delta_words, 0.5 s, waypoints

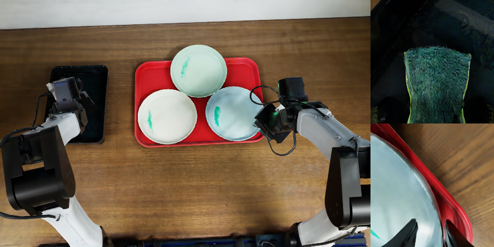R 219 868 329, -26 94 23, 68 35 -64, 24. L -362 882 401, -36 78 51, 82 1 57, 73. Camera 901, -1 93 36, 100 1 0

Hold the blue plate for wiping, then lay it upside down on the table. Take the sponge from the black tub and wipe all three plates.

R left 3 down 9 near 9 tipnear 1 ccw 1 tipright 1 L right 2 away 3 tipaway 1 cw 1 close 1
